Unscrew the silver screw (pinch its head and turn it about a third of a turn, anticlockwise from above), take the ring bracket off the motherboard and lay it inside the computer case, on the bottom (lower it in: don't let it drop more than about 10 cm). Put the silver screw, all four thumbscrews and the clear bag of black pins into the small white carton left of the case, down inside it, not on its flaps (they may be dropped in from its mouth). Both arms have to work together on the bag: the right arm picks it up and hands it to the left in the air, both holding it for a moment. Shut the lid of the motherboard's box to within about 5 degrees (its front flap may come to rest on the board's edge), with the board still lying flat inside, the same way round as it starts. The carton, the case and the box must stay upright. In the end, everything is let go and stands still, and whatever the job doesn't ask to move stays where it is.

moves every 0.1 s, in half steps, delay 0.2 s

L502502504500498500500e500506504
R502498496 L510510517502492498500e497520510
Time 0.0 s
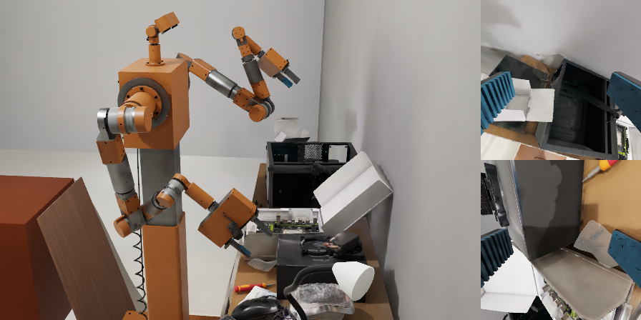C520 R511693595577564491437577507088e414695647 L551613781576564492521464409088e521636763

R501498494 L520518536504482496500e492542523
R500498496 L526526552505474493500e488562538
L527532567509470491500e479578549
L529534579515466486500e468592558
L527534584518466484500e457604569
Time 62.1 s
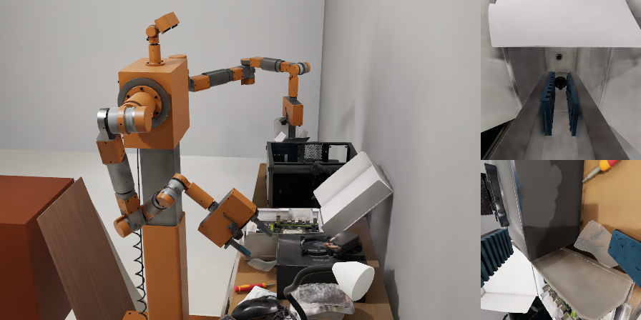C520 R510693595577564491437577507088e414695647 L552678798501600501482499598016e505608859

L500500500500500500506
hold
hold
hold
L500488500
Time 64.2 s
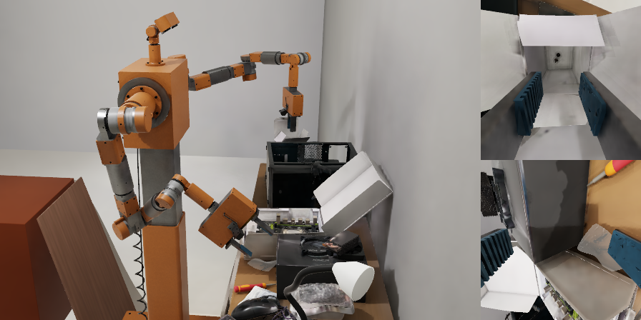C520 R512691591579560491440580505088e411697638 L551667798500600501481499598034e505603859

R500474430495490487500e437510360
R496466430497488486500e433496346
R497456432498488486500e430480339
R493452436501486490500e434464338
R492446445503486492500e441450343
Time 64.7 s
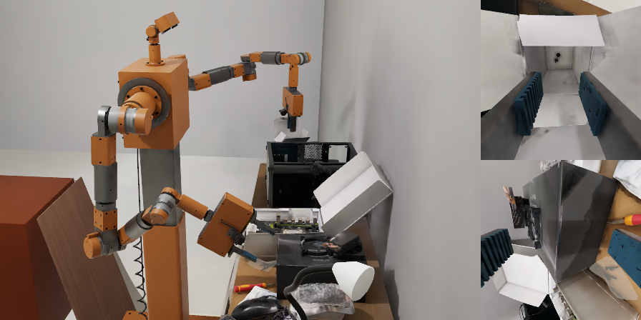C520 R513682575588548498452588498088e397697605 L551667798500600501481499598034e505603859

R493442454505486493500e448438357
R494446462506488495500e458434376
R495450470506490497500e469438401
R496462482506492499500e480450426
R499478488e489468457
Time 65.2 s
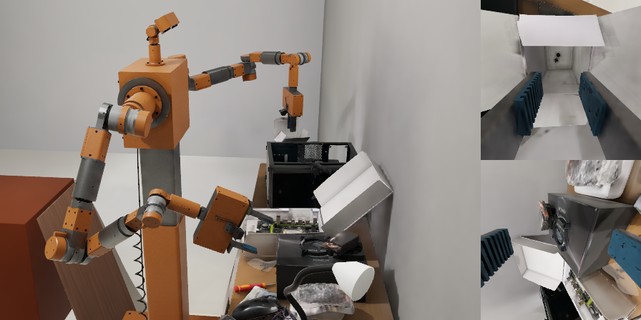C520 R511667565590542512458591498088e384685572 L551667798500600501481499598034e505603859

R499494494e496488484
hold
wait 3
R495502494498500502500e495494494
R482506480493500507500e484478480
R465514457486500516500e466454461
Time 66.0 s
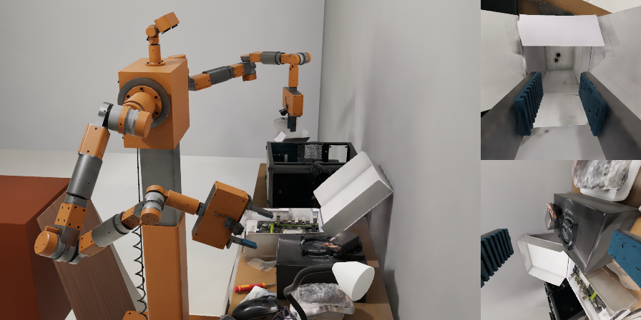C520 R511664562590542513458591498088e380677562 L551667798500600501481499598034e505603859

R449516439478500522500e455428440
R438510428473498529500e448402427
R434502425467494534500e455376416
R438490426464490538500e468354409
R449480435462484540500e490334407
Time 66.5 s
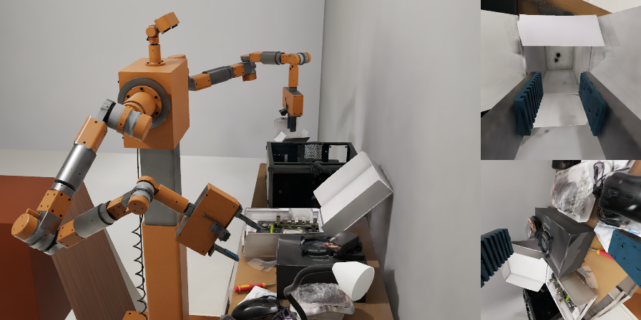C520 R497667547579562504440578480088e373657548 L551667798500600501481499598034e505603859

R467470451460478543500e518324410
R485468475463472544500e555322416
R508470503466466542500e589332428
R527484529470460541500e622350441
R540500556474456543500e652376453
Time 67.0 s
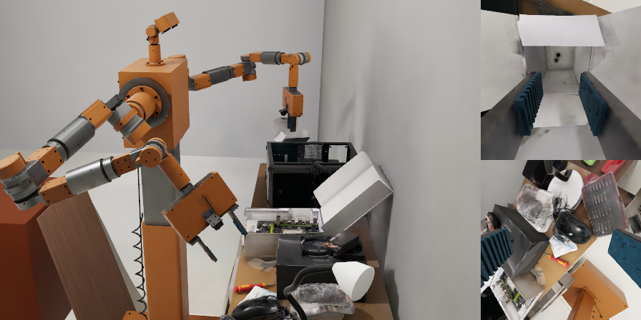C520 R490660537551586492426539445088e382617527 L551667798500600501481499598034e505603859

R547516581480454540500e672406469
R545534604488452538500e678442487
R537546617494454535500e675474503
R527554624499458532500e666500514
R515558621503462530500e649520522
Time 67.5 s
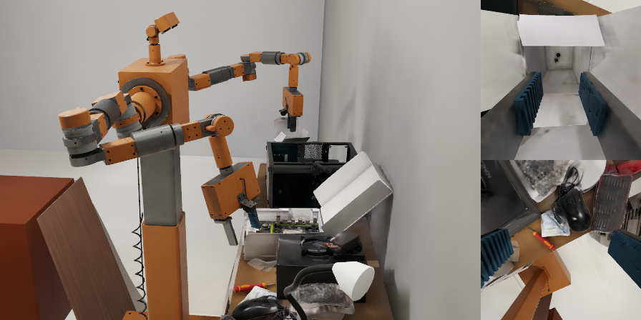C520 R501664558521597493448505415088e419595520 L551667798500600501481499598034e505603859

R506554612505466526500e626534527
R498544595506472519500e598538528
R494532571505480513500e567532523
R495520543503488510500e540520514
R498508516500496504500e517508506
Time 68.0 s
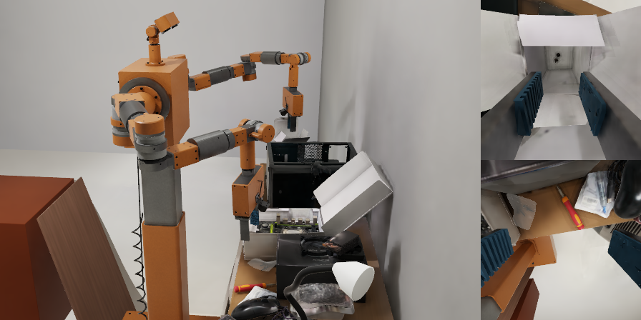C520 R502676584502600500473500404088e449599525 L551667798500600501481499598034e505603859

R500502504
hold
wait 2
R502504496500500498500e494502497
R509512489501504492500e481504492
R516520478500508484500e464508486
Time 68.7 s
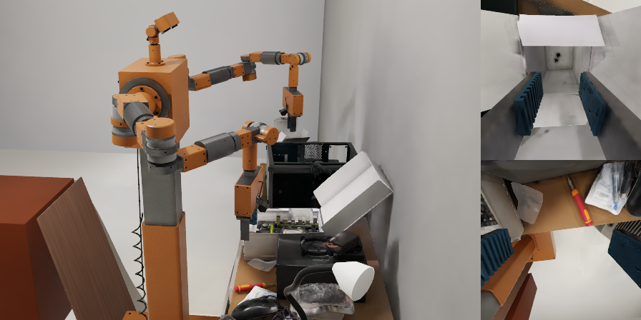C520 R502677586500600500475500403088e451601526 L551667798500600501481499598034e505603859

R520528466499510476500e448512482
R524530457499512470500e433512477
R522526447498512466500e421508476
R522518443496510460500e409502478
R518506440493508456500e400494483
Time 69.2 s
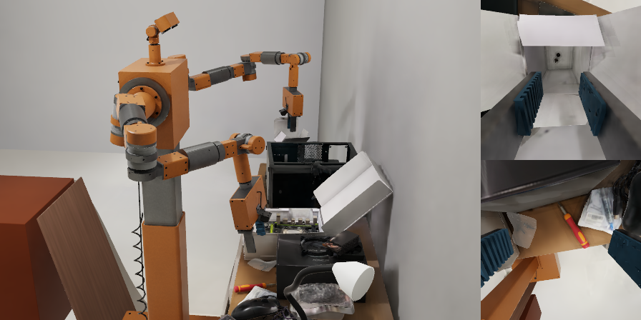C520 R509684577525597498468507406088e437603522 L551667798500600501481499598034e505603859

R508490443493502456500e392484488
R499474450491496457500e389474494
R490460463490490459500e392462502
R478452482490484461500e396450509
R470444501490478465500e403440516
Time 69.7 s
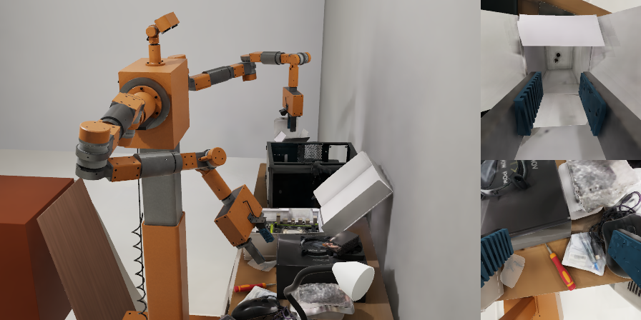C520 R513679564563577493474513404088e411598520 L551667798500600501481499598034e505603859

R458446519487472473500e414432523
R452448535487470477500e427430528
R447454550490468483500e439430531
R444464556491468489500e451432531
R447474554491470493500e463440530
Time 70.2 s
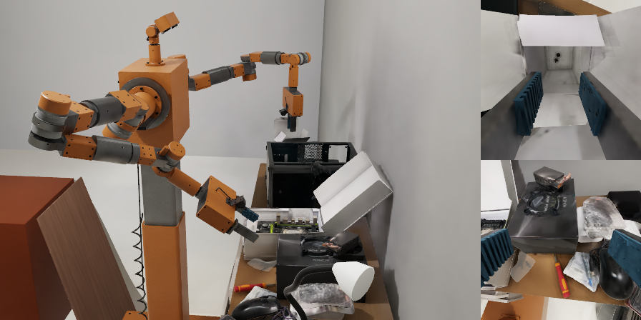C520 R503664572582557507504508400088e390582525 L551667798500600501481499598034e505603859

R453482549494474497500e473450525
R464488538496482500500e482464520
R478494522496490500500e491478511
R491498507e496492504
hold
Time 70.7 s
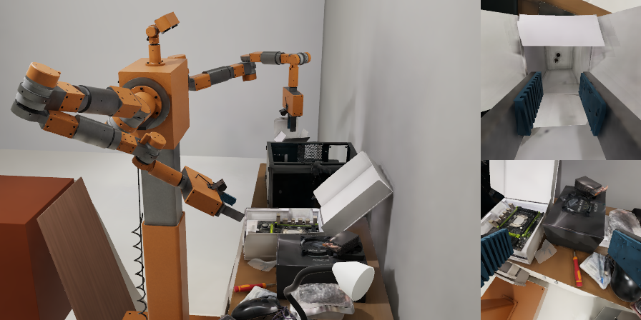C520 R493659584581555521524502403088e383571530 L551667798500600501481499598034e505603859

hold
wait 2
R508508497e510506495
R523528493500494500500e534524478
R540556496500488500500e560548463
R552586498498486500500e584576455
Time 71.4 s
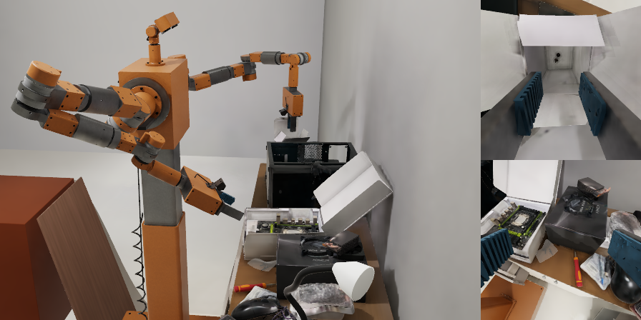C520 R495660583581554523526501403088e387574528 L551667798500600501481499598034e505603859

R555612508500482500500e596596455
R549628521500480502500e599610463
R536634534500480504500e590614476
R525626542500482502500e577608488
R514602541500484502500e558590496
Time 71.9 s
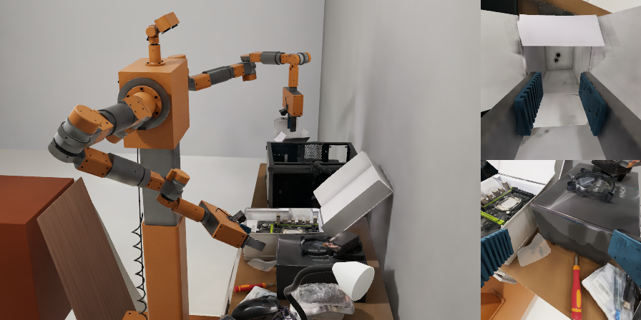C520 R508689585576555534541499409088e406594520 L551667798500600501481499598034e505603859

R505564532500490502500e532556501
R501526512e512522501
R498506504
hold
hold
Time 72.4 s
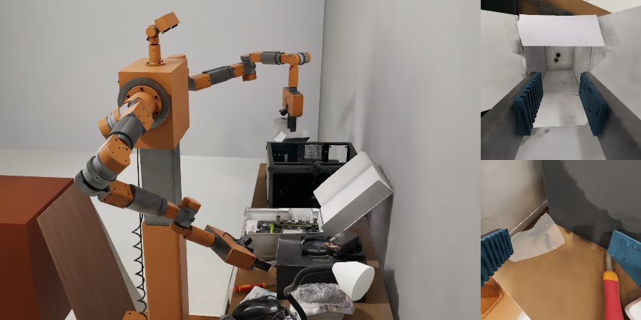C520 R510704591573556540548500413088e416609519 L551667798500600501481499598034e505603859

hold
R503504510500500500484
R506510517500500500484
R506512521502500500476
R507512523502500500482
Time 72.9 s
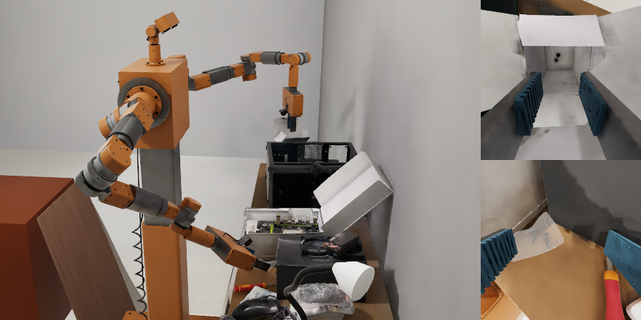C520 R510705593573556540548500412075e418611519 L551667798500600501481499598034e505603859

R507512523500500500474
R507512523500500500481
R507510523500500500474
R507512523500500500481
R507512523500498500474
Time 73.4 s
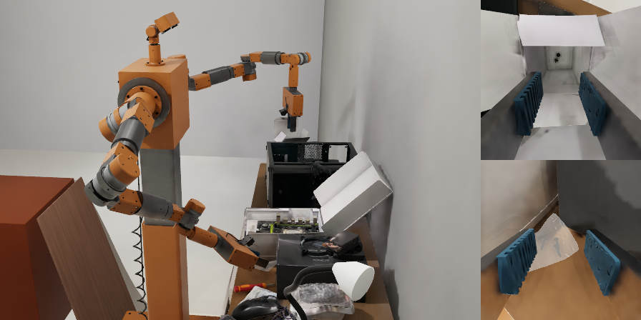C520 R512708599573556540548500412035e422617520 L551667798500600501481499598034e505603859

R507512523500498502481
R506514517500500500487
R506514515500500498494
R499518512
R499520508
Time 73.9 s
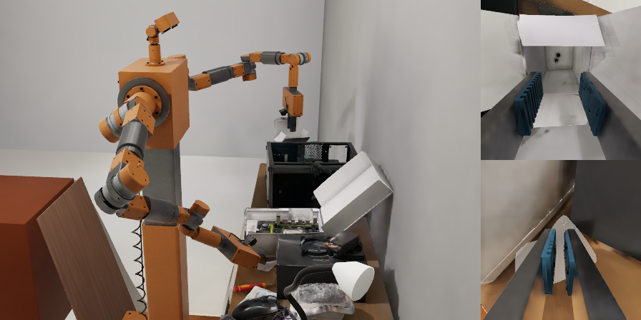C520 R514711603573556540548500412004e425621521 L551667798500600501481499598034e505603859

R497514492
R496504478
R495502472
R493502471
R493502473
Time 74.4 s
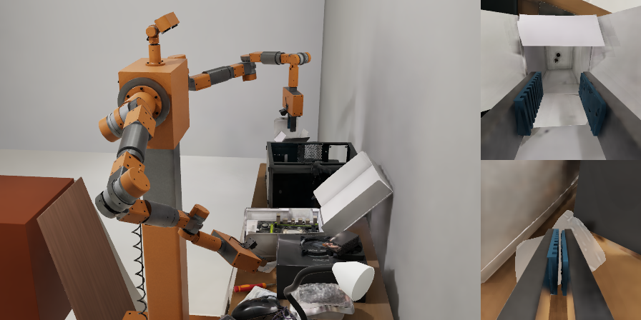C520 R514713602573555541549500413002e425623521 L551667798500600501481499598034e505603859

R493502473
R496502482
R496502484
R496502482
R496502480
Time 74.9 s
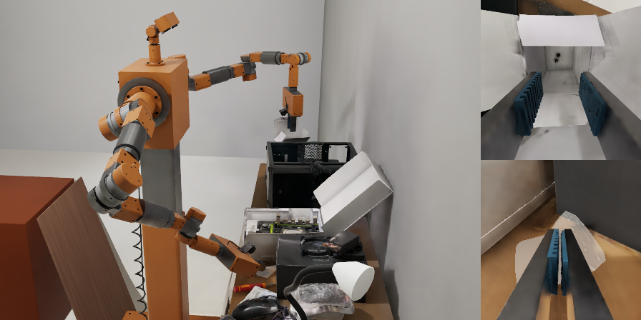C520 R513713596573555541549500413002e421620520 L551667798500600501481499598034e505603859

R497492490500502502505
R498480496500502502505
R496480500500516500518
R496486500500528498517
R489492511502530500527
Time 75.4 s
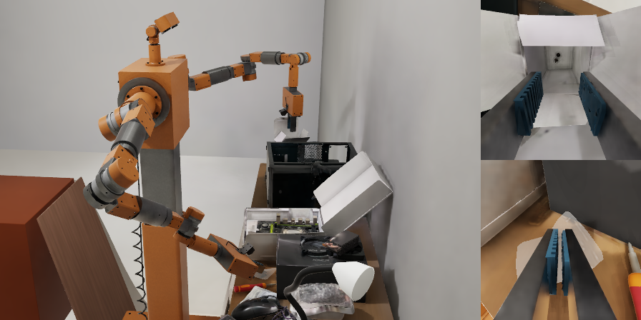C520 R513710592575556535543499410012e420619520 L551667798500600501481499598034e505603859

R489494509502532502519
R489494511500532502529
R489494511500532500519
R489494513502532500529
R489496513502532500519
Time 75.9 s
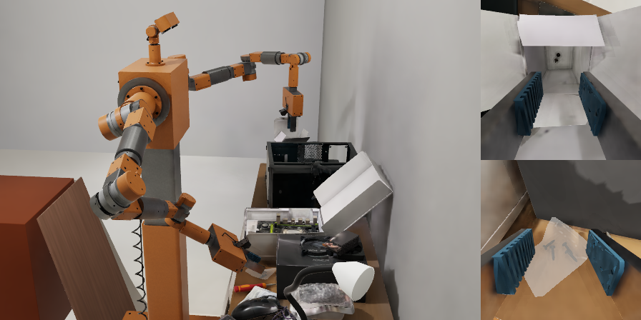C520 R510708593582556510513499401057e423627522 L551667798500600501481499598034e505603859

R495498511502518500510
R497500510
hold
hold
hold
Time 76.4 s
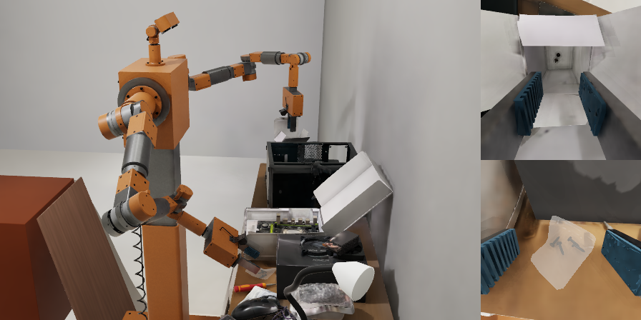C520 R509708595583556499499500400076e427639526 L551667798500600501481499598034e505603859

R498504502500508500495
R496508504500514498495
R493510513502516496494
R493510511500516498494
R493512513502516498494
R495510513502516496494
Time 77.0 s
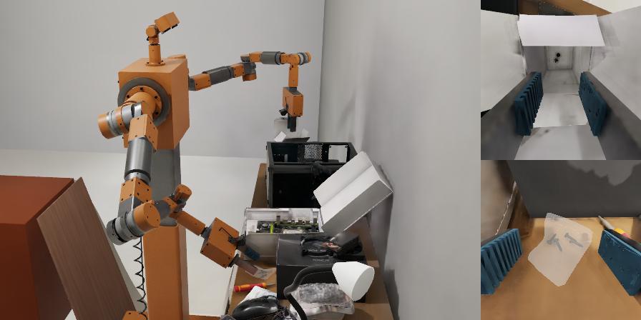C520 R507710595583555488487499401068e428647530 L551667798500600501481499598034e505603859

R499516508500508500494e514530521
R503520506500502500494e515508508
R506518499500500500494
R506518501500500500494
R504510498500500500494
